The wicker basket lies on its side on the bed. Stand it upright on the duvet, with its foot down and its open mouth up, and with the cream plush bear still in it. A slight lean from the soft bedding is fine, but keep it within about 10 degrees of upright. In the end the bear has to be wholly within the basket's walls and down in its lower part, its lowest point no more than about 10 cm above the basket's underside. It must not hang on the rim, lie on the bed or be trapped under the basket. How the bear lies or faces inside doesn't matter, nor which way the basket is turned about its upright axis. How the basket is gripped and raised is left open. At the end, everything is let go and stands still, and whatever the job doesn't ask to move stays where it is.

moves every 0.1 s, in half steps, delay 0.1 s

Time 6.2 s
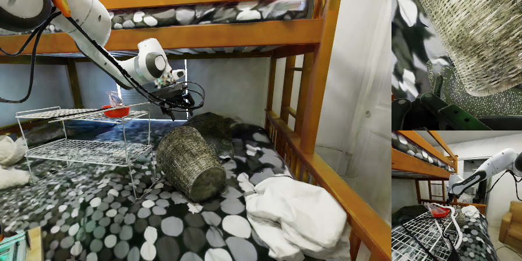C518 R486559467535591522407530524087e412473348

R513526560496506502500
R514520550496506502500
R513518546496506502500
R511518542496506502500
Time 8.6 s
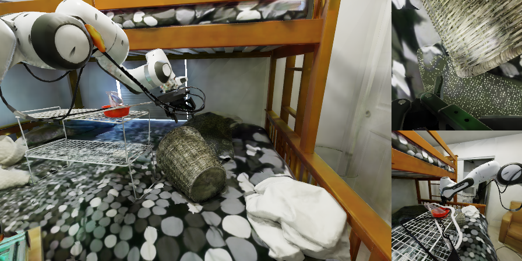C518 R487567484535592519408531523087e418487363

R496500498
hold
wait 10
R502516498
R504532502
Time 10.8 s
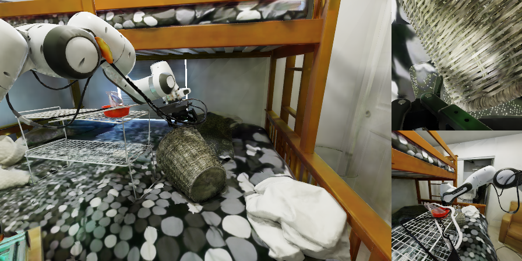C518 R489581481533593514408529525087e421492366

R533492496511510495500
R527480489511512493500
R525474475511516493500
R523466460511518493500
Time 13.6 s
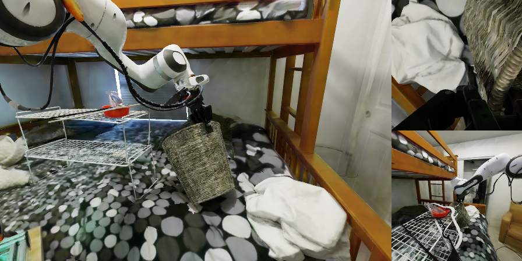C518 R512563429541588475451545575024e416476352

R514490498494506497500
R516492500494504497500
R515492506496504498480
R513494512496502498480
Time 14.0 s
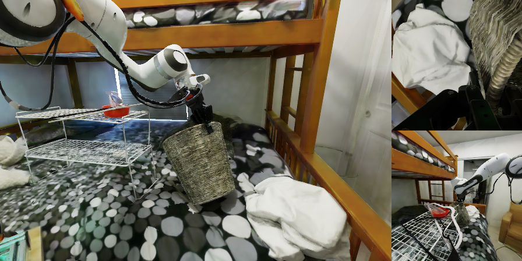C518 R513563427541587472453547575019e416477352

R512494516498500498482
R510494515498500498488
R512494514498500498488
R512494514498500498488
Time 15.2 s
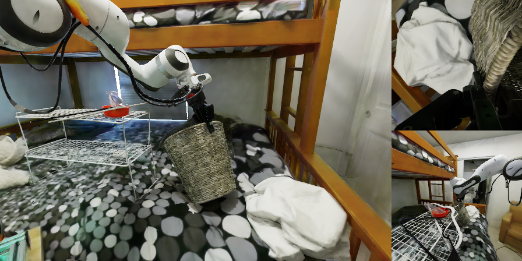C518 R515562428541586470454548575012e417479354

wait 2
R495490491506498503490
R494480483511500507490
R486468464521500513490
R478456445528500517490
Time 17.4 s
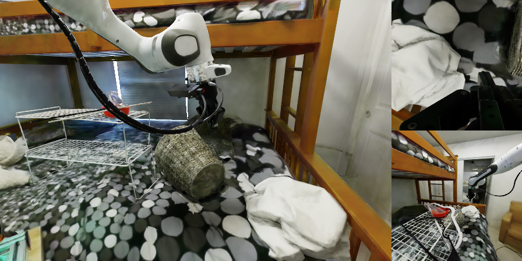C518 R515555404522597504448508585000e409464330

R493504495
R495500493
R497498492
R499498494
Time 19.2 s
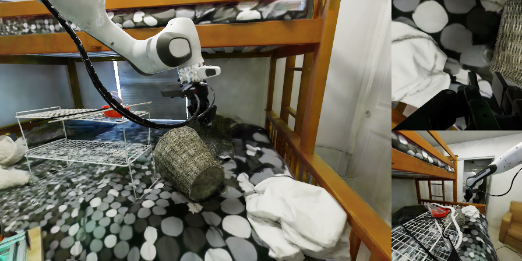C518 R508556413523597503441511580027e408464332

R485524595501472492512
R488524599499470492511
R493520596499470492509
R490520604501470490511
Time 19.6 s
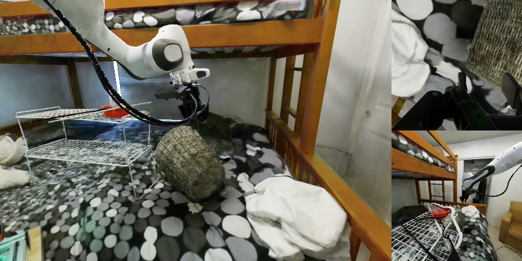C518 R502558425526596505431514571044e408465335

R489522607501468490510
R490522604501470492508
R487522605501470492511
R487522607501468492511
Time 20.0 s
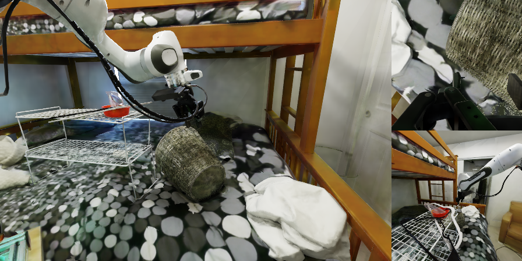C518 R498560437529595508423518562055e410467339

R488522603501470492510
R487522607499470490511
R485524611499468490511
R485524607501470492509
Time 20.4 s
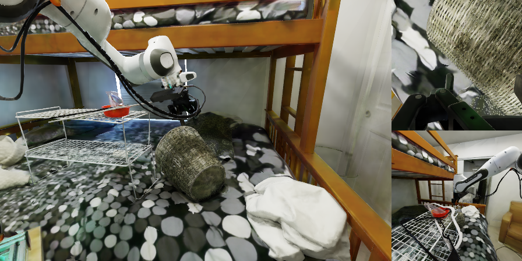C518 R493561449531594511417522551072e411470345

R485524611501468492511
R485524611501468492511
R487524607501470492511
R483526611501470492500
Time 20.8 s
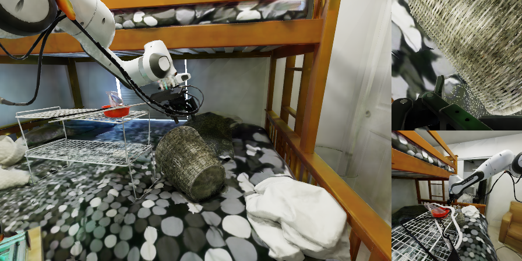C518 R489563462533593514411525539086e413474350

R483526609501470492500
R486524603501472492500
R493522580501478494500
R496520570501480494500
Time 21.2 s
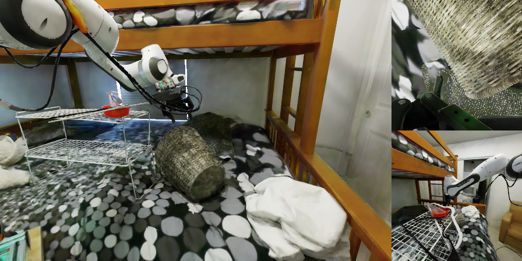C518 R484564474534592518408528528087e414478356

R499520562500482496500
R497518560500484496500
R495518556500484496500
R496518550500486496500
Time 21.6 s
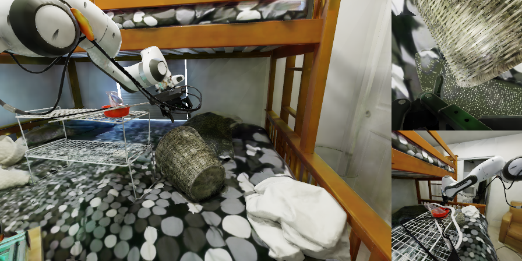C518 R483565480535592520407530522087e415481359

R499518542500488498500
R499518538500490498500
R499518538500490498500
R497518538498490498500
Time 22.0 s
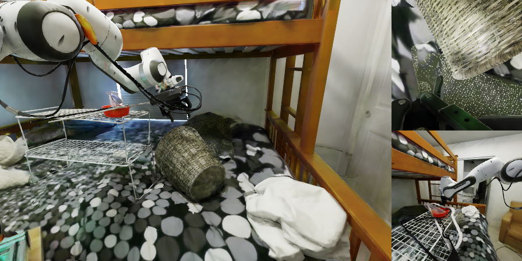C518 R482565483535591521407531519087e415483361

R495518540498488498500
R496518534498490498500
R497518528498492498500
R499518522498494498500
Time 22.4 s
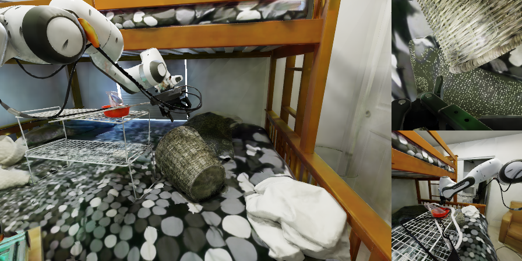C518 R482566486535591522407532517087e416485362

R500516518
R500516516
R500516516
R502514516
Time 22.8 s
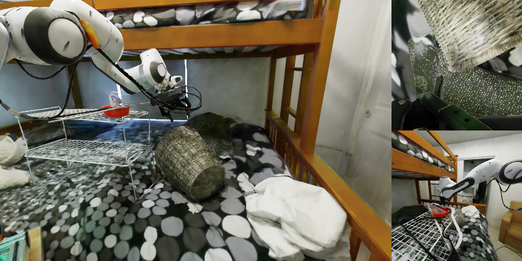C518 R481566486535591522407532516087e416485363

R503510512
R505506507
hold
hold
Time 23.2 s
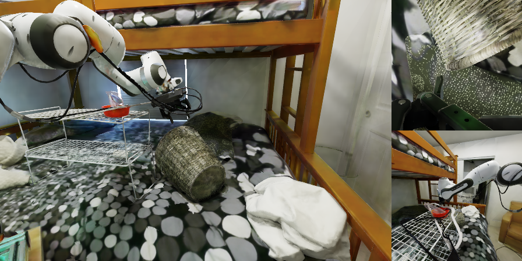C518 R481568488535591522407533514087e416487365

R500496498
R496496498
R496498498
R497500496
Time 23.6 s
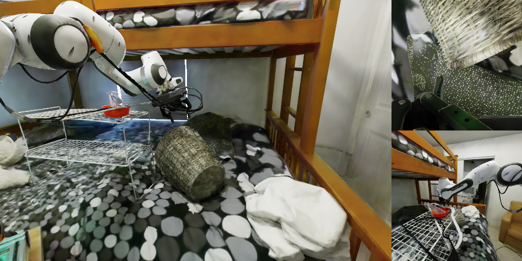C518 R482568489535591522407533514087e416487365

R497500496
R497500496
R497500496
R497500496
R497500496
R497500496
R497500496
R497500496
R497500496
R497500496
R503514492500504504500
R511528491499506506500
R519542492497508506500
R525554497498508504500
R527562507500508504500
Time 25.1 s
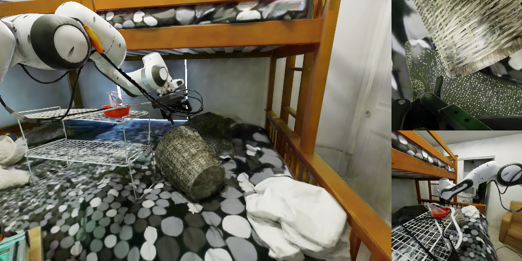C518 R483571487534592520406531516087e416488365

R528566515502508504500
R530562520502510502500
R534554522504510502500
R536538516506510501500
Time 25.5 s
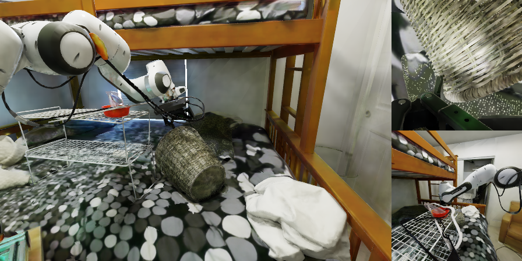C518 R485579484533593516406530518087e418491367

R537524510508510499500
R536504502510512497500
R535490496512514497500
R532480484513518495500
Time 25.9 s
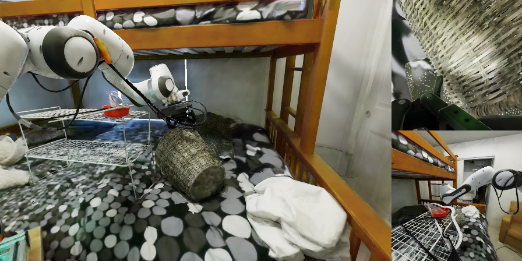C518 R489582483534593516407530523087e419492368

R530472471513520495500
R530466455511524495500
R529464443511528495500
R531460429509534495491
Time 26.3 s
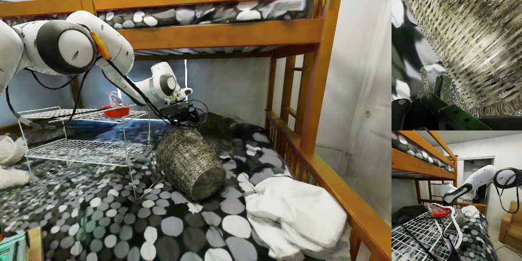C518 R493579479536592516410530533087e419490365

R532458421507536495491
R533460409505538495481
R534464399501542494489
R523476422498530496490
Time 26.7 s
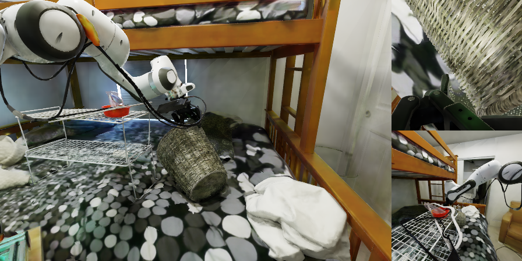C518 R497572470539591513418528550072e417484361

R526480418495530495489
R526482416491532495489
R522488434491526495491
R527484429489528493489
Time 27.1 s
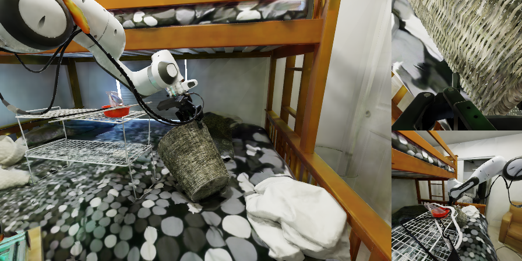C518 R501569459541591505427529562056e415479356

R529480425487530492489
R525484439489524493491
R530486437485524492489
R529488439485524492489
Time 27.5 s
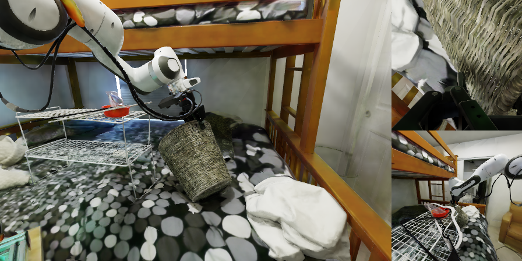C518 R504566449541591495436533569044e414478355

R531488443483522492491
R532488453485520492491
R531488463485516492491
R529488473487514492493
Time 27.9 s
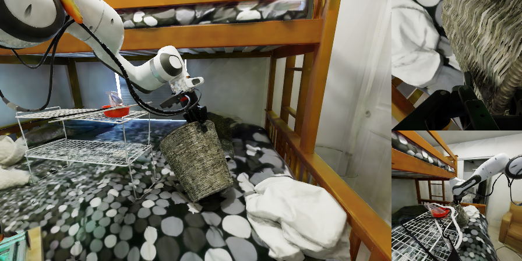C518 R507566439540590484444538573028e414477354

R528490483487512490500
R527492491489510491500
R526494501491506491500
R526496503493506491496
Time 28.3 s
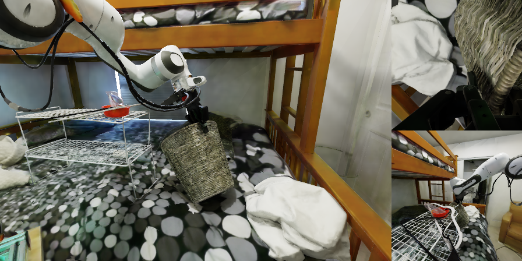C518 R508565433539589477448542574024e414477354

R528498503491506491500
R530498502491506491500
R530496502491506491500
R529498508493504491480
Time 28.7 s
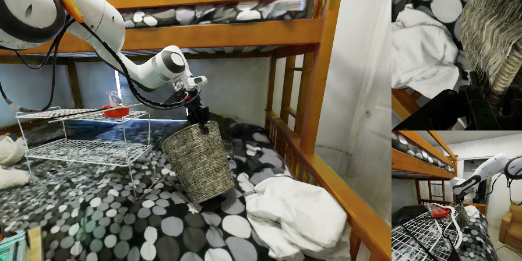C518 R509565431538589474450544574020e415477354

R527498513495502491480
R524498517495502491482
R520496520497500494489
R520498518497500494490
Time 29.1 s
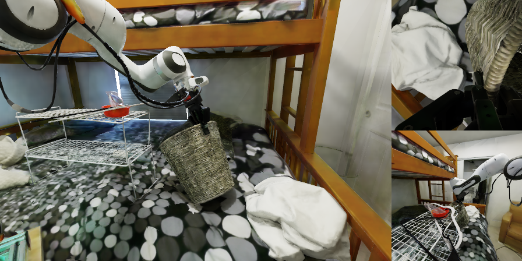C518 R510565430538588472451545574010e415478355

R520498518497500494490
R518496518497500494490
R516496514499500494490
R517498512
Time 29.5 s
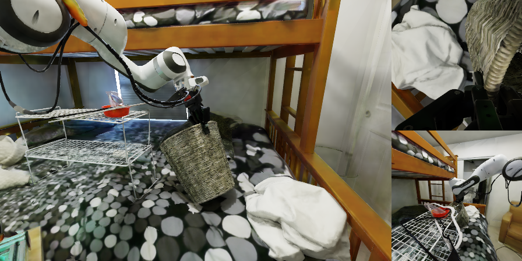C518 R510565431539587470451547574010e415479356

R517498508
R517498506
R514500504
R510500501
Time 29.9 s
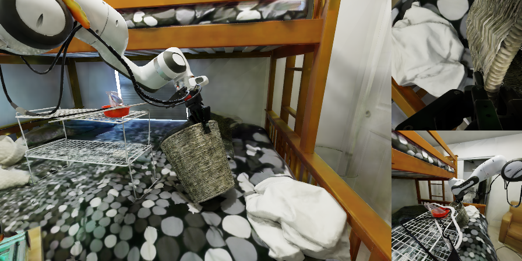C518 R511564432540586470452548573011e416480357

R506502499
R504502497
R502502496
R502502498
